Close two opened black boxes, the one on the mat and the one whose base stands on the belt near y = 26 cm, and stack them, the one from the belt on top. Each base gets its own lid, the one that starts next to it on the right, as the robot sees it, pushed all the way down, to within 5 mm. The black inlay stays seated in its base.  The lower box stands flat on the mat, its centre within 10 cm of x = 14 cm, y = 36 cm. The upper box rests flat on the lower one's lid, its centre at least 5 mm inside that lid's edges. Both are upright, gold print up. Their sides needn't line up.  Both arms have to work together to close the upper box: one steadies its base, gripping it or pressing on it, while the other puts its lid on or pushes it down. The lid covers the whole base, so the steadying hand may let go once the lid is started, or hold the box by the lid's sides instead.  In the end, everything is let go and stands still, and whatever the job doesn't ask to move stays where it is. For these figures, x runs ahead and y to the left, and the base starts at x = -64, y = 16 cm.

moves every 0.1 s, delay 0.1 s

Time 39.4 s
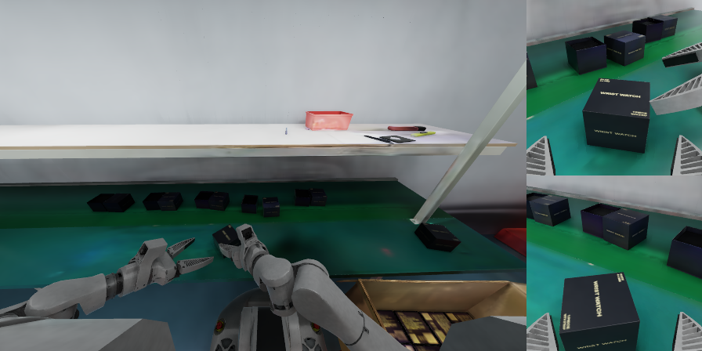C530 R471636355456553573586501552119e569607239 L438636343553548570580500440119e377541220 E500530

R522495517501502501500 L515489516499494499500
R522494519501502501500 L518499525499493500500
R524493520501502501500 L522500531500494500500
R514495511 L514497522501497500500e499511515
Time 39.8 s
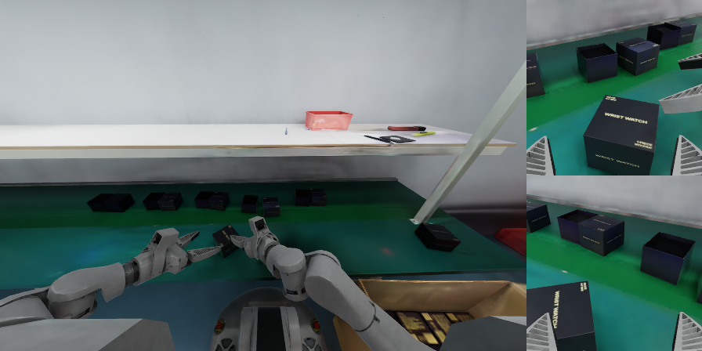C530 R479634361458551575587501549119e572606241 L443634350547549573585499447119e377540223 E500530

R514496512501502500500e501500500 L514496523501496500500e500513516
R519496517501502500500e502500501 L516499529500494500500
R524496521501503500500 L520496535501494500500
R516499512 L512493526502497500500
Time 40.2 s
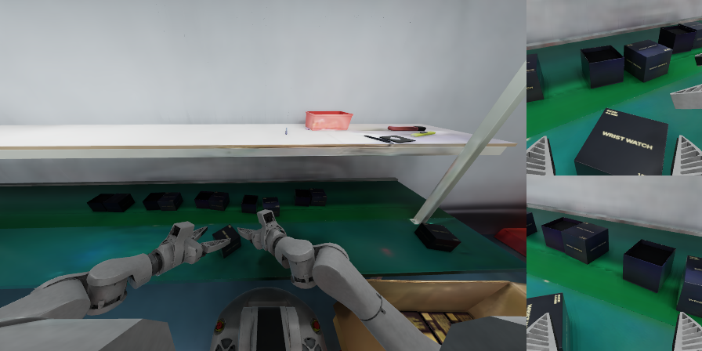C530 R486631368459550577589501546119e574606242 L449636358541550576588498453119e377545231 E500530

R515502511501501500500 L512491526502497500500e503520513
R520501517501502501500 L516498530500494500500e506531516
R526501521501503501500 L519492539501493500500
R515501512 L510485531503496500500
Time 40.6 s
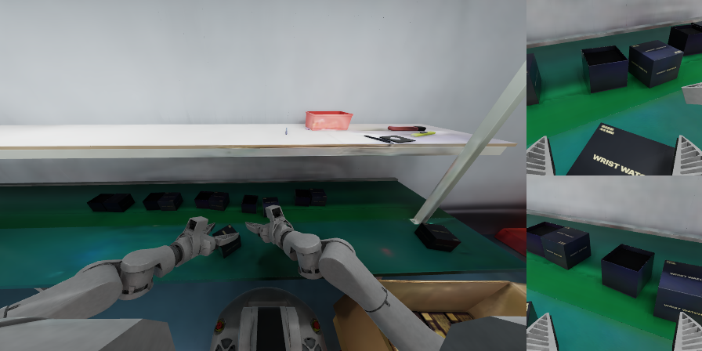C530 R494631375462548579590501543119e576605243 L456638367536552578591499459119e378553240 E500530

R515503512501502500500 L511487530503496499500
R520503518 L516498530500494499500
R526503522501503500500 L519494538501493500500
R516501514 L510490528502495500500e514528514
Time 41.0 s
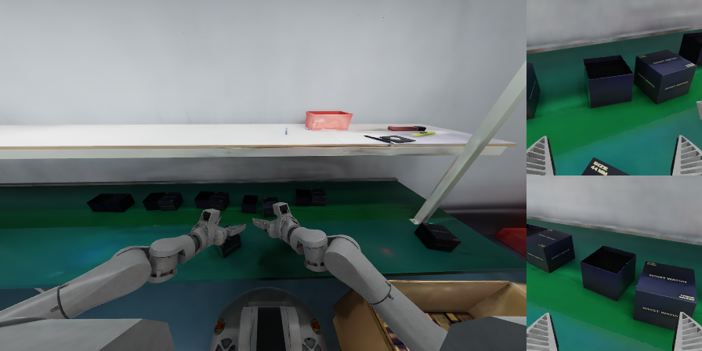C530 R503632383464547581592501540119e579605245 L463637378530551581594499466119e383566248 E500530

R514503513501501501500 L511492527502495500500e516527514
R520503519502502501500 L514500529500494500500
R526505522502503500500 L519497535500494499500
R516503514 L511494525501496500500
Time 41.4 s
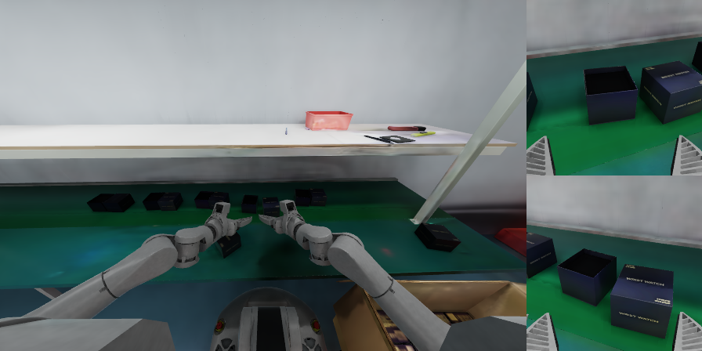C530 R509633388465545582592502538119e581604246 L468637387525551582596499471119e389576255 E500530

R514501512501502500500 L511499524501495500500
R515501513 L512507525500493500500
R515501513 L514506526500493500500
R512501511501501500500e498500502 L511503523501495500500
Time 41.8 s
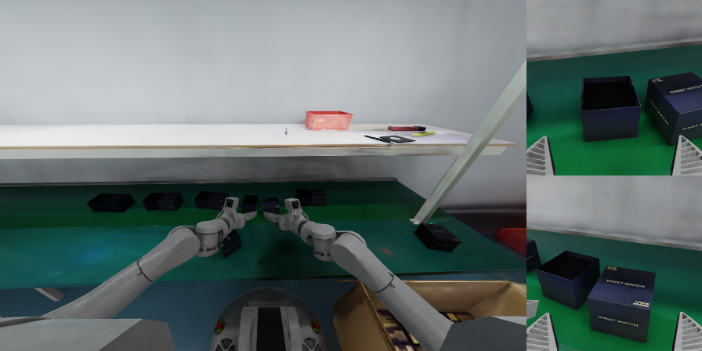C530 R516634393467545583593501536119e582604248 L473639397517551584598500480119e399585264 E500530

R506500506e497501500 L506507516501496500500
R502500502 L502510510500496500500
L501510507500497499500
L501507507500497499500
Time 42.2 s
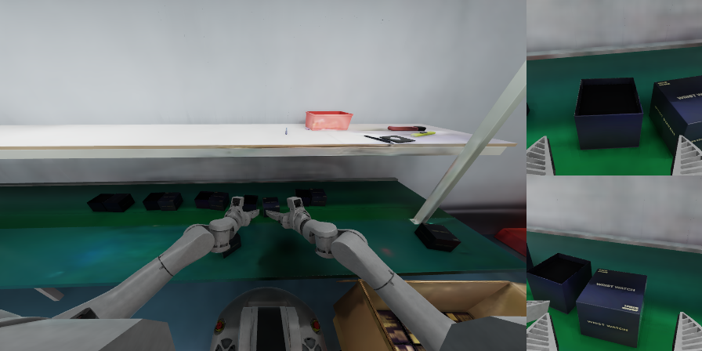C530 R517634395468544584594502535119e582604248 L475642401513550585599500485119e405589268 E500530

L500506505e510507501
L501505504
L500508502500498500500
L500508502
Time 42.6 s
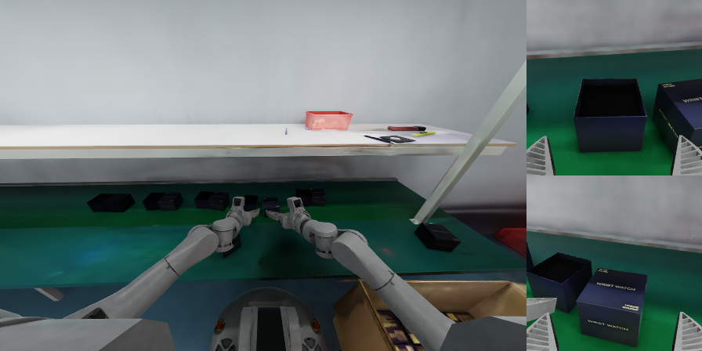C530 R517634395468544584594502535119e582604248 L475643403512550586599499487119e408591268 E500530

L501507502499498500500
L500505502
L501502502
hold
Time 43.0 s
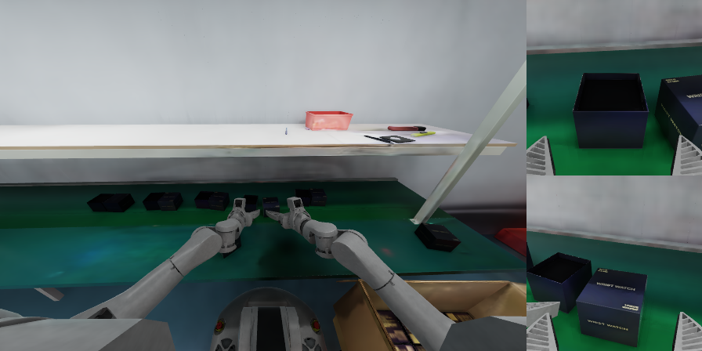C530 R517634395468544584594502535119e582604248 L475646404510551586599499489119e410592269 E500530

hold
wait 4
L500507507
L500514513
L501517521
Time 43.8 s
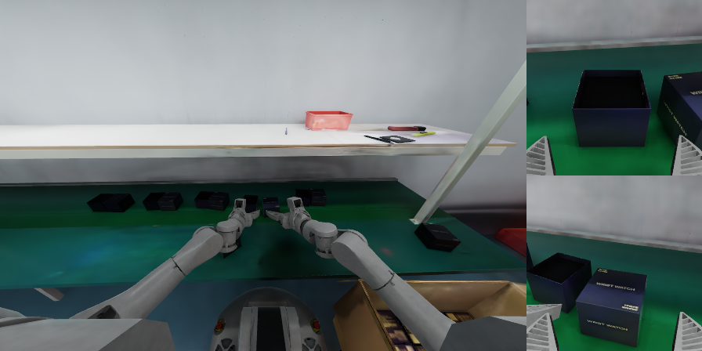C530 R517634395468544584594501535119e582604248 L475648405510551585599500489119e411592270 E500530

L502518527
L502513525
L503508521
L503505515
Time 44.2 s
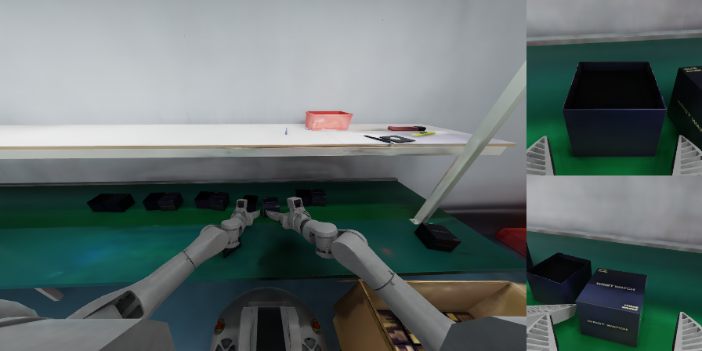C530 R517634395468544584594501535119e582604248 L475656415510551585599500489119e415592276 E500530

L502503511
L502500506501500500494
L502499502501500500494
L501499500500500500488
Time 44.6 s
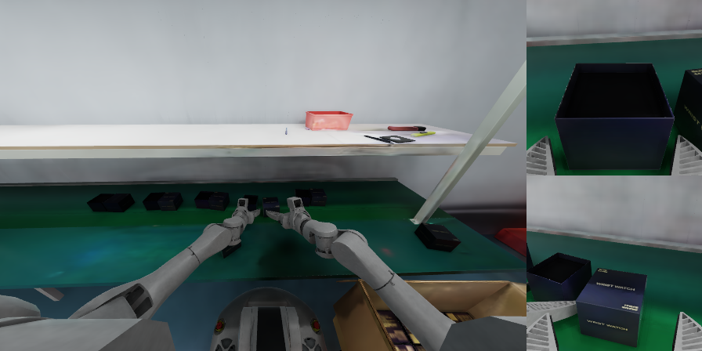C530 R517634395468544584594501535119e582604248 L476657417509551586599500489115e417592279 E500530

L500499500500500500488
L500499500500500499488
L500499500500500499488
L501500500500500500488
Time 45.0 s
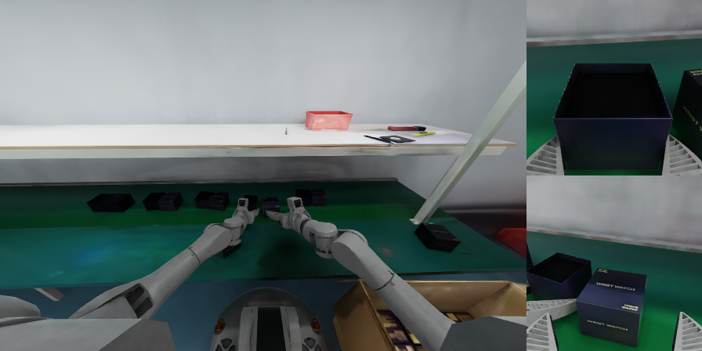C530 R517634395468544584594501535119e582604248 L476657417509551586599500489097e417592279 E500530

L500500500500500500488
L500500500500500500494
L500500500500500500494
L500486500500500500494
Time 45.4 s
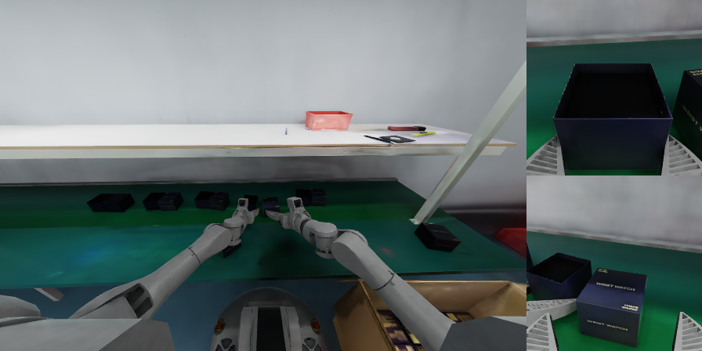C530 R517634395468544584594501535119e582604248 L476657417509551586599500489097e417591279 E500530

L500473500500500500504
L500464500
L500461500
L500474501e499500498
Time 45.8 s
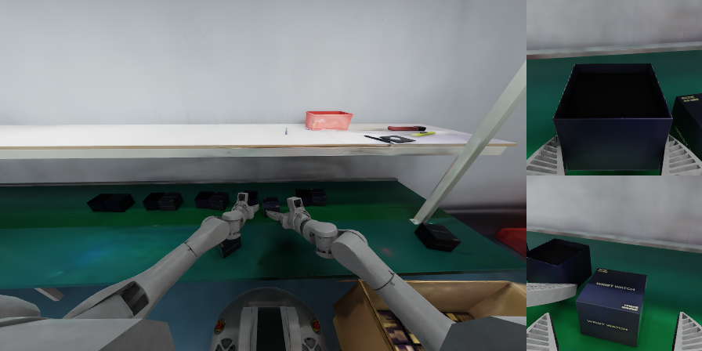C530 R517634395468544584594501535119e582604248 L476644417509551586599500489097e415591279 E500530

L500491501e502502497
L502501498
L501502499
hold
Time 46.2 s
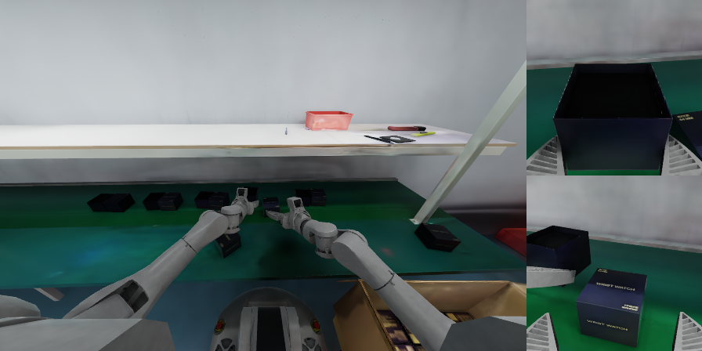C530 R517634395468544584594501535119e582604248 L476641418510550586599499489097e415590279 E500530

hold
hold
hold
L495495489500504500500
L491489479500507500500
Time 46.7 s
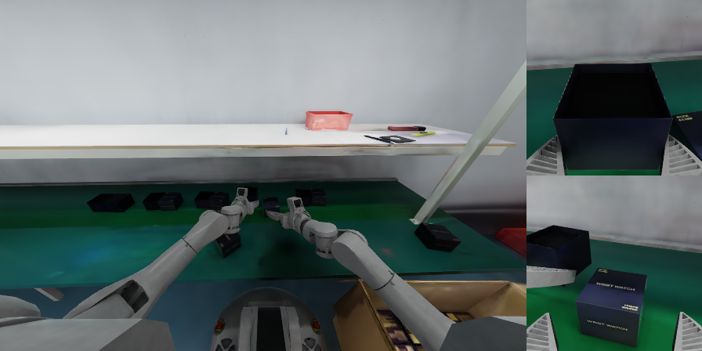C530 R517634395468544584594501535119e582604248 L476641417510550586599500488097e414590278 E500530

L487487472500509500500
L488489467499510500500
L486490467499510500500
L487494465499511501500
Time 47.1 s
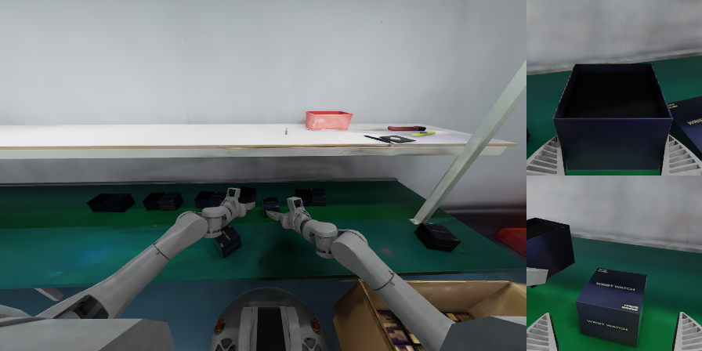C530 R517634395468544584594501535119e582604248 L471635407521550584597499476097e401585269 E500530

L486497464499511501500
L486498464500511500500
R499500501500502500500 L487501464500511500500e474473468
R497501501500503500500 L487505462499512500500e478471469
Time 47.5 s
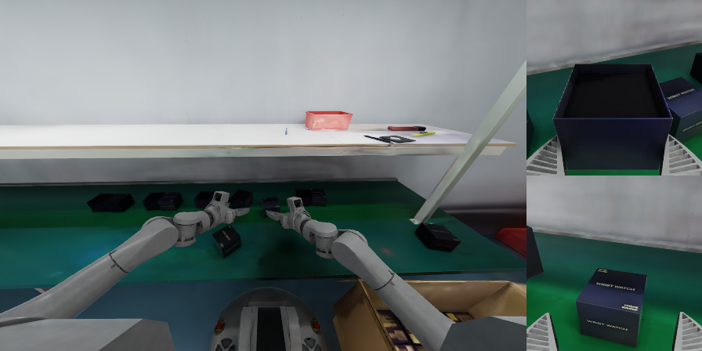C530 R517634395468544584594501535119e582604248 L466632395534550580592500461097e388574258 E500530

R495502501500504500500 L487506462499511500500
R495502503500506500500 L486506462499511501500
R493502504500508500500 L488506461499512501500
R491501504500508500500 L487506462499512500500
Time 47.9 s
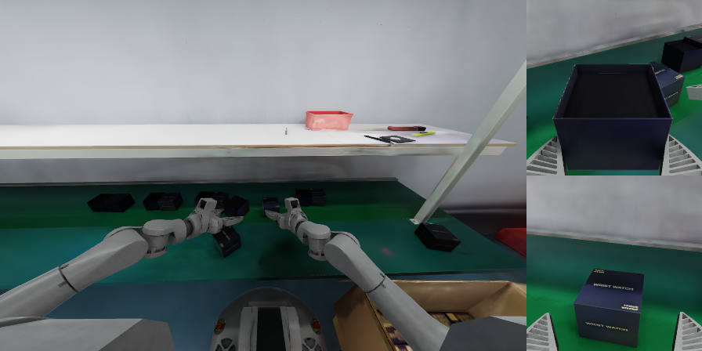C530 R516635396476544587596501527119e575605248 L460631379548549573584500445097e380561246 E500530

R491500505500508500500 L486509462499511500500
R492500505500508500500 L487509464499510501500
R492500504500507500500 L490509468498508500500
R493499503500505500500 L492507474498507500500e500498483
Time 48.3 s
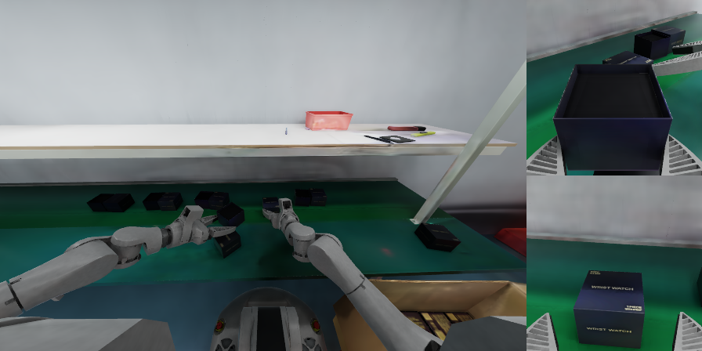C530 R513636397484544588598501517119e567607248 L456632368557550566576500435097e377552239 E500530

R495498503500504500500 L493506481499505500500e501502486
R496498503500504500500 L494505486500503499500
R497499503 L495504489500503500500
R497498502500502500500 L496502492500503500500
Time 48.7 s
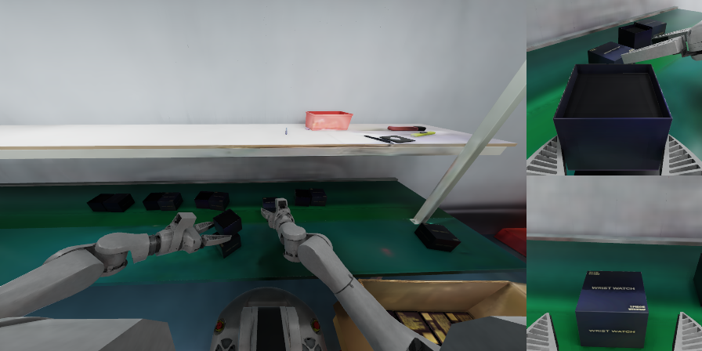C530 R512637398489544589599501512119e562607249 L453635361561551561571499429097e377552235 E500530

R498498502 L497502494
R498498501501502500500 L497501496501502500500
R499498501 L498500496
R498498501 L497500496501502500500
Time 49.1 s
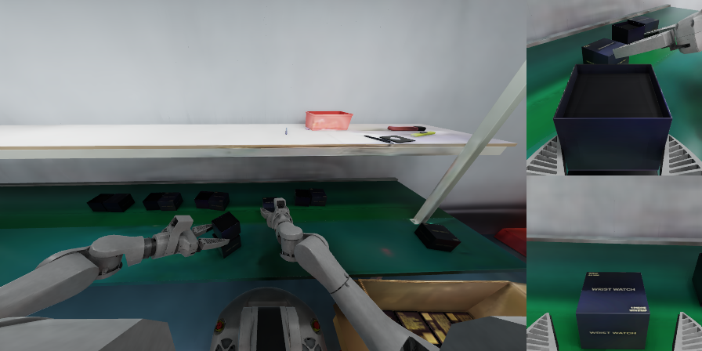C530 R511637399491544589600501510119e560607249 L452636358563551559569499427097e377551234 E500530

R498499501500502500500 L498500496
R498500501 L498499498
R498499501
hold
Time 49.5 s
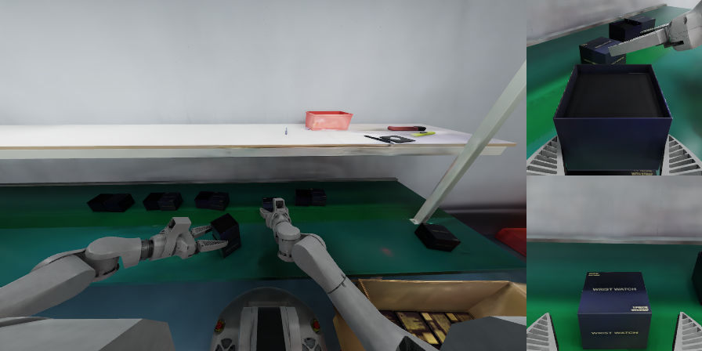C530 R511637399492544589600501508119e558607249 L451636356564551558567499426097e377551233 E500530

L500498501
L500498501
hold
hold
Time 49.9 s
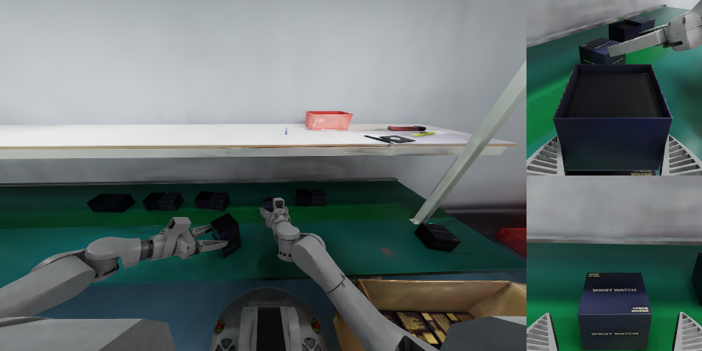C530 R511637399492544589600501508119e558607249 L451636356564550558567499426097e377551233 E500530

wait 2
R500506507
R499513513
R497517520
R496517525
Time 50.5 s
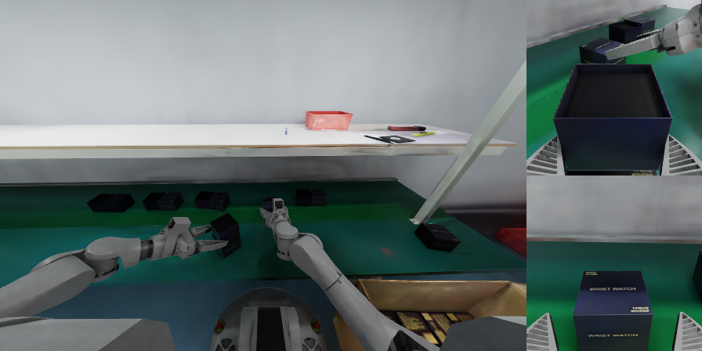C530 R511640402493544589600501507119e557607252 L451636357564550558567499426097e377551233 E500530

R497512524
R497507520
R497504514
R497503510
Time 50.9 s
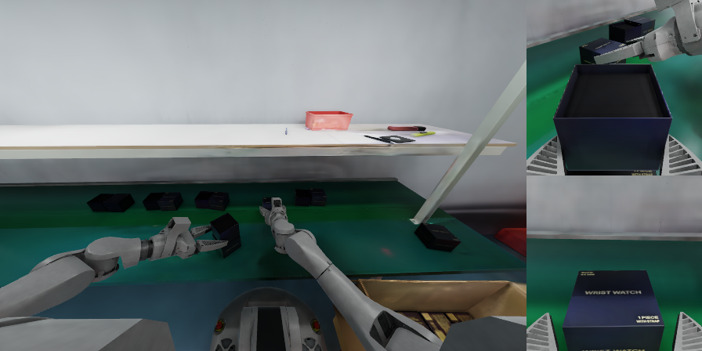C530 R510645411493544589600501507119e555605258 L451636357564550558567499426097e377551233 E500530

R498501505500499501494
R498500502500499501494
R499500500500500500488
R500500500500500500488
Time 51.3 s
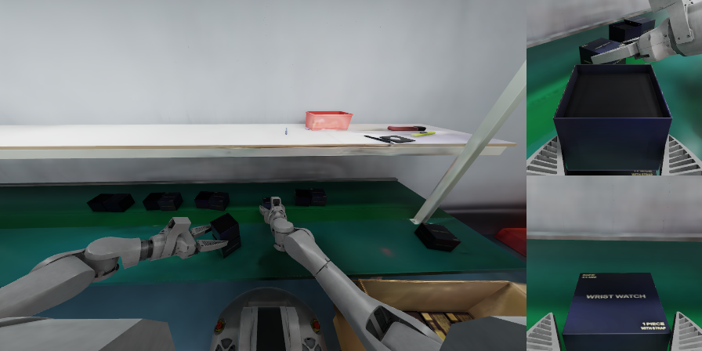C530 R509646412492544590600501508111e554605260 L451636357564550558567499426097e377551233 E500530

R501500500500500500488
R501500500500500500488
R500500500500500500494
R500500500500500500494
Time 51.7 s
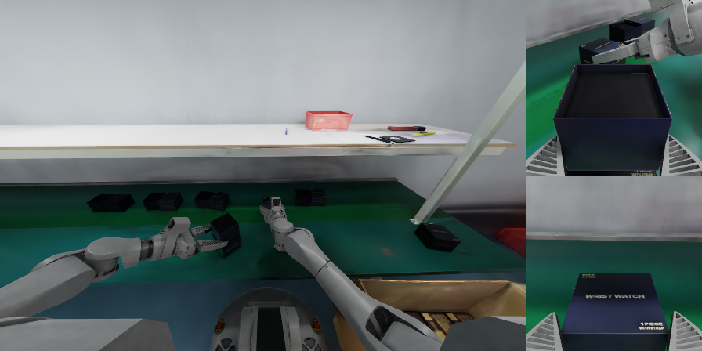C530 R509646412492544590600501508108e554605260 L451636357564550558567499426097e377551233 E500530

R500492500500500500494
R500484500500500500504
R501473500
R501464500
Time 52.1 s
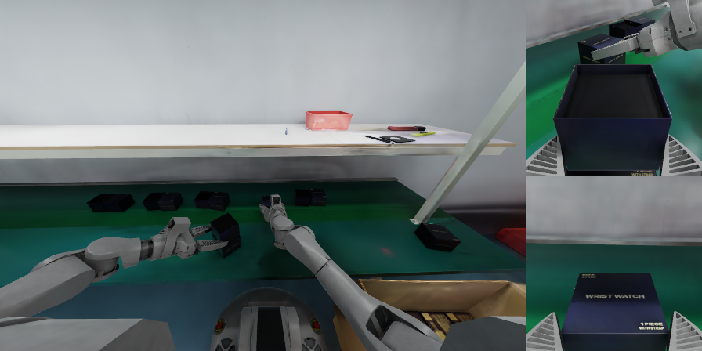C530 R509641412492544590600501508108e554605260 L451636357564550558567499426097e377551233 E500530

R500464500
R498470500
R498484500e492499502
R499494500e494499500
